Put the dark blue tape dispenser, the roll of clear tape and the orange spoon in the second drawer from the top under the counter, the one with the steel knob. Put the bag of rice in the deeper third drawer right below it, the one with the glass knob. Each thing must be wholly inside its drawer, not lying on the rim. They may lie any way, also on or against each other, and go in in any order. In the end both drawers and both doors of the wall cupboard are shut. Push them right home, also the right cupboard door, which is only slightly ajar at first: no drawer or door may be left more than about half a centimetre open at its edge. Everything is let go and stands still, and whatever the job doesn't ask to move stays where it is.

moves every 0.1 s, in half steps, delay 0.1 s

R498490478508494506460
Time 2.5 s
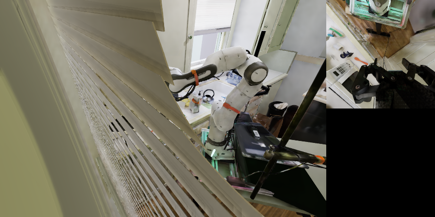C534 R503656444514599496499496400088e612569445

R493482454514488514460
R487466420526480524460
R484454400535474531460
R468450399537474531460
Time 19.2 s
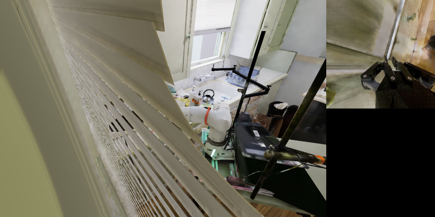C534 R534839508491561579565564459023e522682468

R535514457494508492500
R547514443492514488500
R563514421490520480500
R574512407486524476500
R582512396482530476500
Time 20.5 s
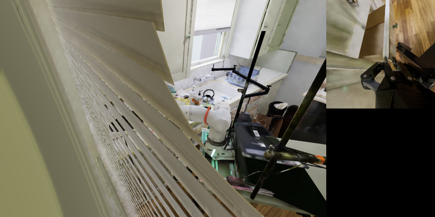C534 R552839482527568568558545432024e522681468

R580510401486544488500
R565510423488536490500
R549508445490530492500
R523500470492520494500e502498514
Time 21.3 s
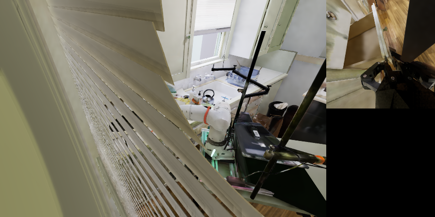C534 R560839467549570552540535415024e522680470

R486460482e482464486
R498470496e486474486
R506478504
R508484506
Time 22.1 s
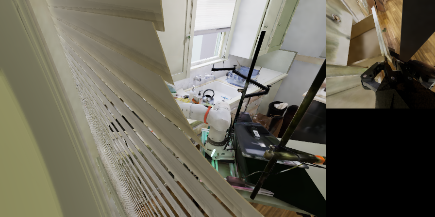C534 R557834464549570551540534415024e520676469

hold
hold
hold
hold
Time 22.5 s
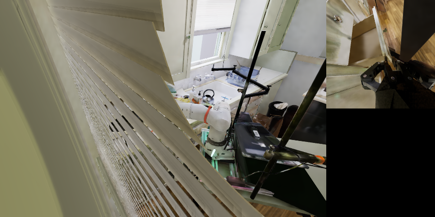C534 R557833464549570552540535415024e519674468

hold
R500476510502506502536
R498452518502510506536
R495406536504518512534
R491366548504526518525
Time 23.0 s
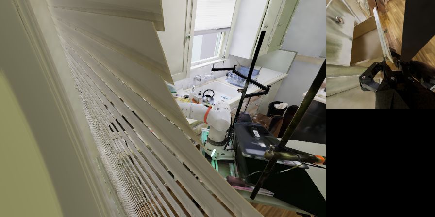C534 R557831466549570552539536415039e519671469

R491336558504532522517e493316560
R491318562504534524508e507294562
R493310564504536526500
R495306560506536526500
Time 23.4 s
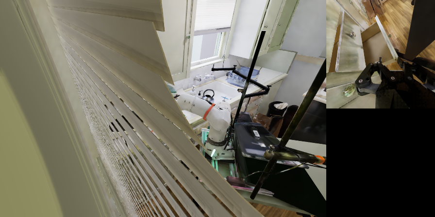C534 R555814474550571550528541413060e517654475

R497306558504536526500
R499308558504536526500
R497310560506536526500
R495310564507536528500
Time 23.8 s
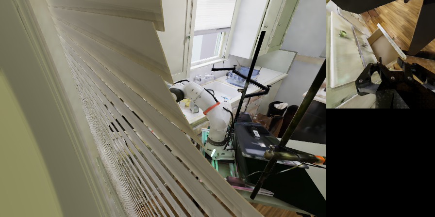C534 R553789483549575545510546412060e523625482

R487314570507536528500
R483316576507534530500
R478320584507530530500e667320443
R476322592509530532500
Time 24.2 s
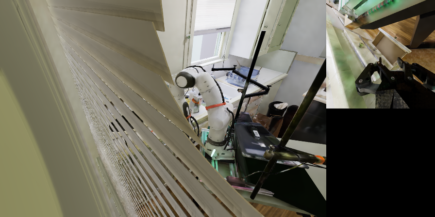C534 R551764493548579539487550414060e539598482

R472328599509528534500
R470332603509528534500
R466340613511526536500
R466346619511526536500
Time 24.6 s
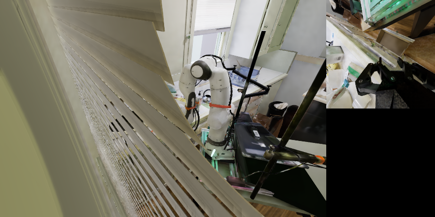C534 R545741507542584535466550420060e561578473

R462360625511526536500
R462372627511526534500
R458388635511524534500
R453400641509524532500
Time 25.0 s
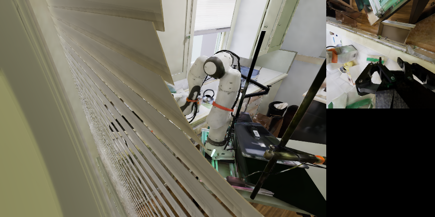C534 R538719525530589534444545431060e579570462

R449416649509524532500
R447426655509524530500
R445436659509524530500
R445444663507522530500
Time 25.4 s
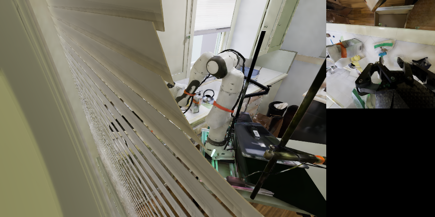C534 R530705543519592534427537442060e583569460

R460468625504516518500
R478490586502508508500
R491506550
R497510532
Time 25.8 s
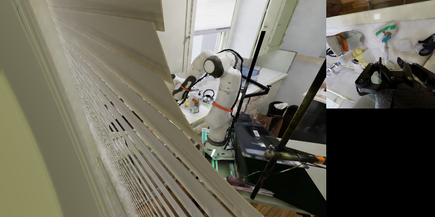C534 R525698558512593535419529449060e581569464

R500508526
R500506526
R502504524
R502504518
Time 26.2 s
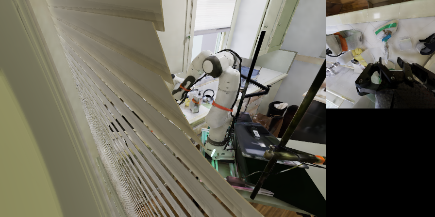C534 R524699560512593535419529450060e580570466

R500502510
hold
hold
R500498496
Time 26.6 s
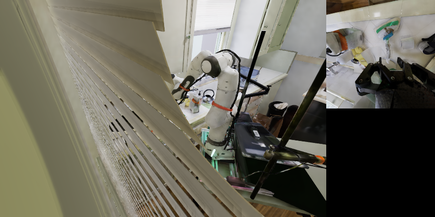C534 R524700562512593535419530449060e579571468

hold
R504498498
R504498498
R504498498
R504498498
R504498498
R504498498
R504520504
R506544510
R506556514
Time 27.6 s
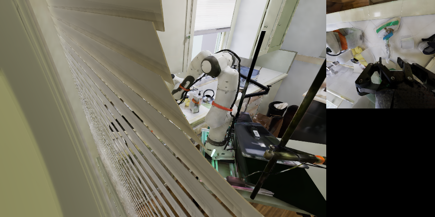C534 R524700562512593535420530448060e578571468

R504564518
R502562520
R500556522
R496540522
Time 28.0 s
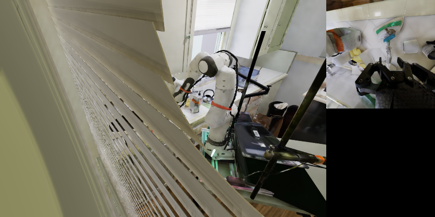C534 R526707563512593535421530447060e576573472

R494524518
R492514516
R492506514
R492504512
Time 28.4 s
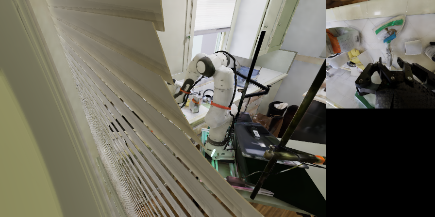C534 R526711564512593535421530447060e574574475

R494506512
R494506508
R496506506
R496504502
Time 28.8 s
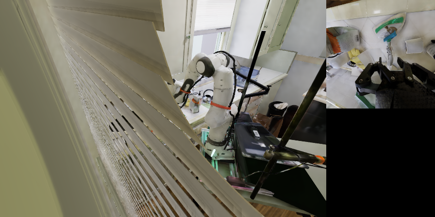C534 R526711565512593535420530449060e574574476

R496502500
hold
hold
hold
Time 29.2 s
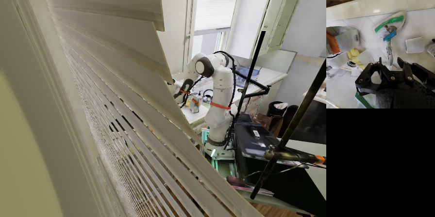C534 R525712566512593535419530449060e573575477

hold
hold
hold
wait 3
R502500498500498500460
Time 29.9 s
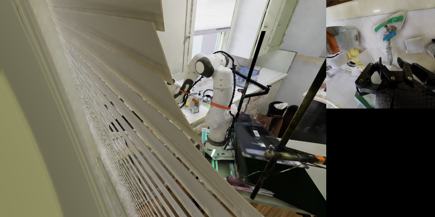C534 R525712565512593535419530449060e573575477

R502500498500498500460
R502500500500498500460
R502502500500500500460
R502502500500500500461
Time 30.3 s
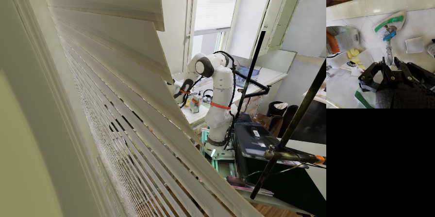C534 R525712566512593536419530449034e573575477

R502502500500500500470
R502504500500500500479
R502504500500500500487
R504482496500500500487
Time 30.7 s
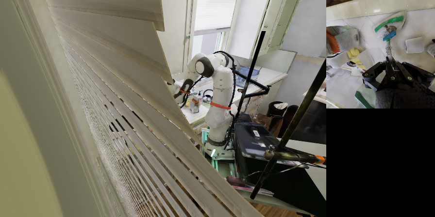C534 R525712566512593536420530449013e573575476

R508462492502500500487
R512440488
R516422486
R522404482502502498490
R528392477502502496490
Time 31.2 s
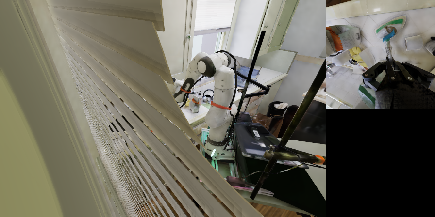C534 R525706566511592538419530450012e576573473

R524414476
R518442474
R512470474496498494490
R510488478494498494490
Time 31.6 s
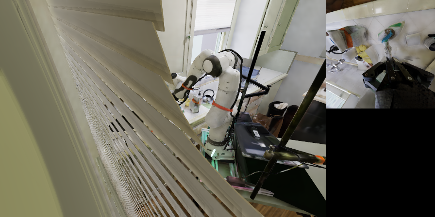C534 R528695566511591540418532452011e581570466

R506492482494498494490
R504492488
R502490494
R502492498
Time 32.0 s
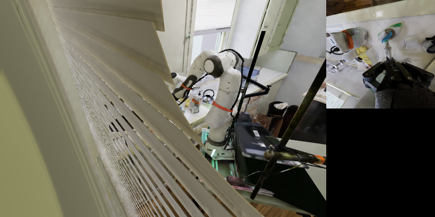C534 R528695563513591538419532450011e582569464

R502496500
hold
hold
hold
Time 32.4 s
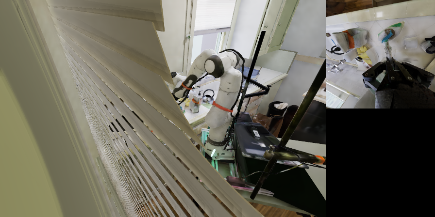C534 R529694563513591538420532450011e583569463

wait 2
R506508474500502498490
R513516446500506494490
R522528402500508488490
R530532369502512484490
R535532351504512480490
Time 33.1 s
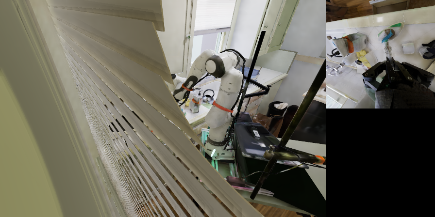C534 R530697557516592536420534450011e583569462

R539532343506514480490
R539532345508514480490
R539534349510514480490
R533550359512512482490
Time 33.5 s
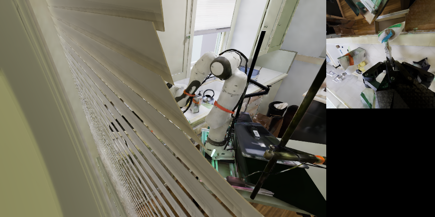C534 R535704534528590533422541453011e585568455

R528566365512512484490
R518594382514510486490
R508618396516510486490
R494646418518508486490
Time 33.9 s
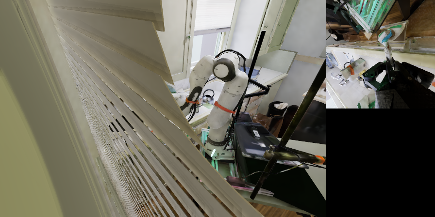C534 R540714509540585534424552460011e582568452

R485668432516508488490
R477686450518506490490
R473698462518506492490
R476704478522502494490
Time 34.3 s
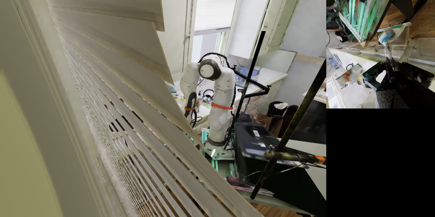C534 R541734498545579541427559465011e563575465

R484708490524500496490
R494708506526498498490
R504706516528496499490e332706519
R510702526530492501490e352712495
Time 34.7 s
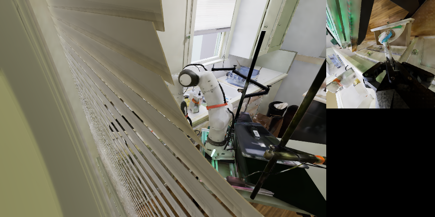C534 R540759496547574549429564471011e539596476

R515698532532490501490
R517696532532486503490
R521696534532486503490
R523682530528486505490
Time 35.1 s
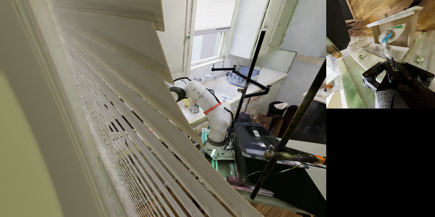C534 R543783500545566560431569477011e522622475

R523668528522486506490
R522652524516486508490
R524638524512486510490
R526630522508484512490
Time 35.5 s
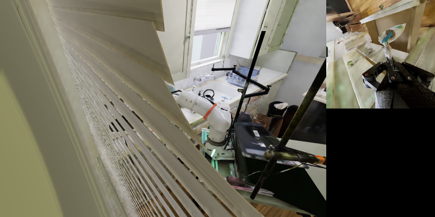C534 R546804503541560569431570480011e516646471

R530626519506484512490
R534626517504482512490
R536628513502482512490
R534618511502484512490
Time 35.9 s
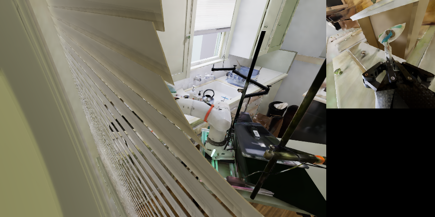C534 R548818506534559573430568478011e516662469

R534608509500486510490
R530596509498486510490
R528588509496486510490
R528582511494486512490
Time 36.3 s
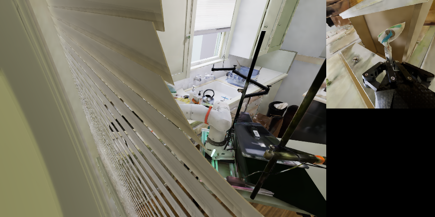C534 R551829508528559576430566475011e519673467

R532580511494488512490
R530564507494490508490
R528550499492494506490e520542500
R524538494492496504490e514530502
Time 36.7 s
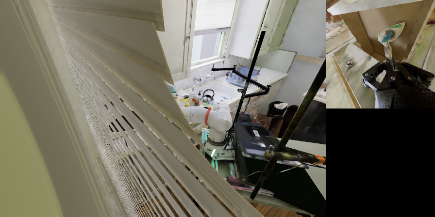C534 R552836511522559578429564472011e521681467

R520534488492498506490
R522532488492500506490
R524532488492500504490
R524532486492500504490
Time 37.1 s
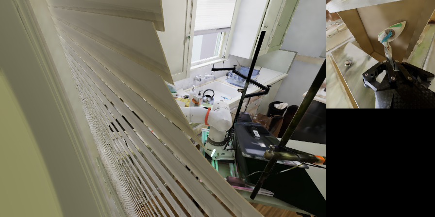C534 R552837512520559578429564470011e522682467

R522530484492502504490
R512524486494502502490
R500518488494502504490
R488512490
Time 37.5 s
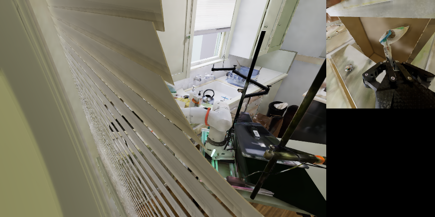C534 R556840510520561577429563469011e523684467

R486504496
R490496502
R496492502
R500492502
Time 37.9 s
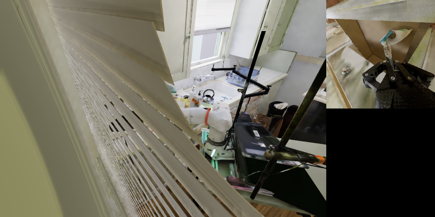C534 R555842509519562576427561468011e523685466

R500492502
R500492502
R500492502
R500492502
R502492502
R502492502
R504494502
R504494500
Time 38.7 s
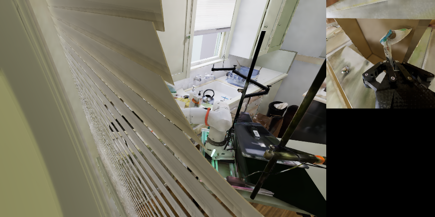C534 R554842510518562576427561468011e523685467

R506494500
R506496500
R506496500
R504498502
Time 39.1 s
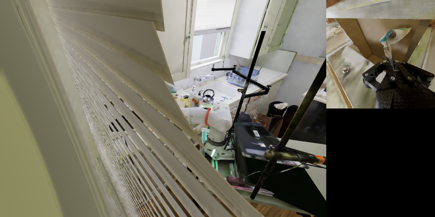C534 R554841510519562576427561468011e523684467

hold
hold
hold
R498500500502500498539
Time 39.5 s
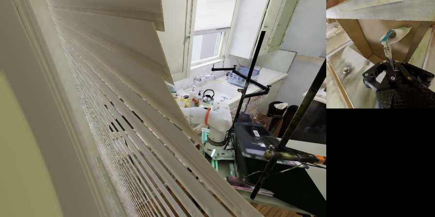C534 R555841510519562576427561468011e523684467

R498498500502500498539
R498498500502500498538
R498498498502500500529e504498520
R506484490498506498521e501482530
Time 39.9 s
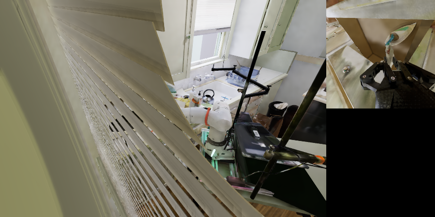C534 R555841510519562576428562468033e523684467

R516472484494510496512
R522454478490514494500
R524440474490516492500
R525432466488518490500
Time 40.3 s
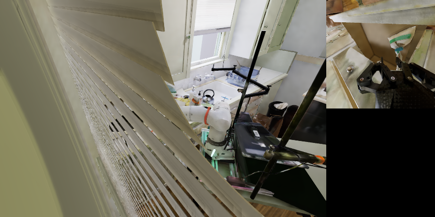C534 R557838507524563574428562470050e522680471

R529428461488520490500e485422538
R523446470490516492500e491440528
R518466480492510496500
R512482490494506498500
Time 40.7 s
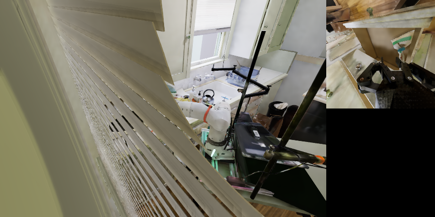C534 R559830503531565569428564472049e521672476

R510494492
R506500492
R502502492
R500502494
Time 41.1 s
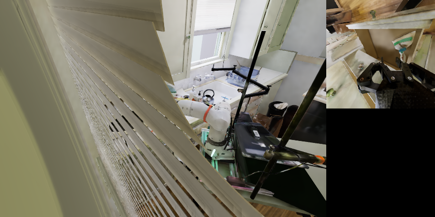C534 R561828503533566568428564472049e521670477

hold
hold
hold
R502498504
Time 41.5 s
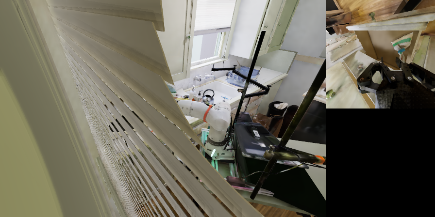C534 R561828502533567567428564472049e521669477

R502498504
hold
hold
hold
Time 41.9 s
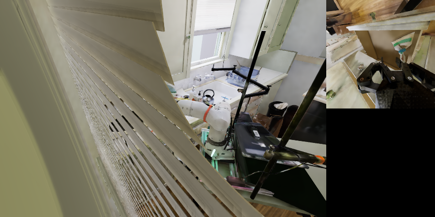C534 R561828502534567567428564472049e521669477

hold
hold
hold
hold
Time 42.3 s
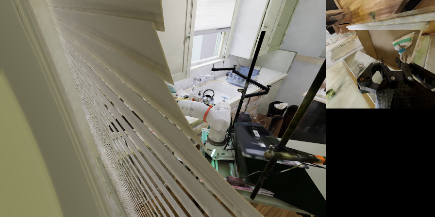C534 R561828502533566567428564472049e520669477

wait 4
R507498470500504494500
R515496440498508488500
R524492398496510478500
R528488369493512472500
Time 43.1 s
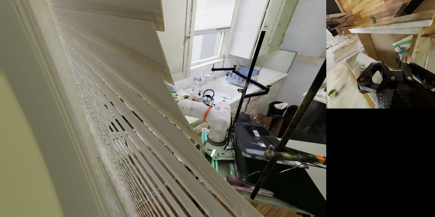C534 R562828500536566566428565474049e520669476

R531484359495510468500
R533484359495510468500
R536498385497506472500e497536456
R536514409498504476500e501546454
